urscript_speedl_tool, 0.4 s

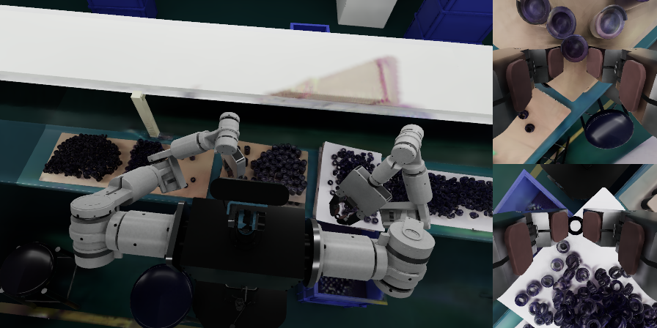R 413 1172 392, -17 98 -11, -56 0 83, 21. L -31 1223 591, 1 100 1, 49 0 -87, 32. Camera 1309, 2 88 48, 100 -2 0

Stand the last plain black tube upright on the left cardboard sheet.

speedl(in_tool([0.000, 0.000, 0.000, 0.00, 0.00, 0.00]), a=5) # right
rq_move(203) # right
speedl(in_tool([-0.004, 0.000, -0.024, 0.00, 0.00, 0.00]), a=5) # left
rq_move(176) # left
